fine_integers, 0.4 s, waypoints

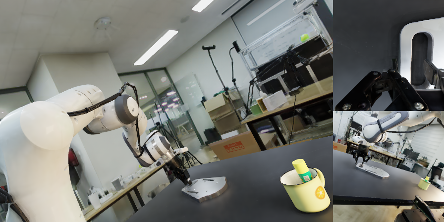R 682 364 34, 18 -7 -98, -26 -97 3, 39. Camera -60 -474 378, 71 70 6, 65 -62 -44
68232,36427,3361,30524,-4014,2858,3938

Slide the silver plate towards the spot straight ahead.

68659,36800,1520,30638,-4177,3195,3968
